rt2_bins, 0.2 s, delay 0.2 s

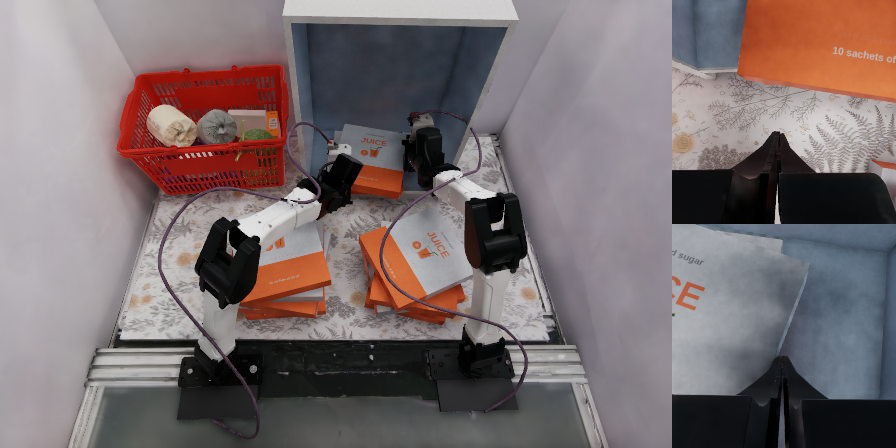R 576 -207 116, 88 8 -47, 10 -100 1, 0. L 432 11 130, 74 -8 -66, -9 -100 1, 0. Camera -168 29 962, 52 -1 -86, -3 -100 0

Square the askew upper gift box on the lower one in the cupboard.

0 128 127 128 128 128 127 255 128 128 128 128 128 128 255
